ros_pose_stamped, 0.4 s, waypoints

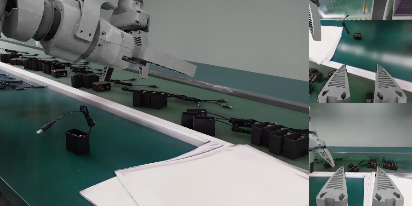R 342 -248 184, 93 3 -36, 3 -100 0, 119. L 406 -26 122, -26 -24 -94, -21 96 -19, 112. Camera -120 -776 303, 61 74 -26, 77 -64 0
right_pose: {position: {x: 0.3420, y: -0.2475, z: 0.1839}, orientation: {x: -0.825, y: -0.010, z: -0.565, w: 0.009}}
right_gripper: {position: 0.1188}
left_pose: {position: {x: 0.4055, y: -0.0261, z: 0.1218}, orientation: {x: 0.092, y: -0.980, z: 0.108, w: 0.142}}
left_gripper: {position: 0.1121}

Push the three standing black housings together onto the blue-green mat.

left_pose: {position: {x: 0.4615, y: 0.0044, z: 0.1207}, orientation: {x: 0.099, y: -0.989, z: 0.107, w: 0.036}}
left_gripper: {position: 0.1129}
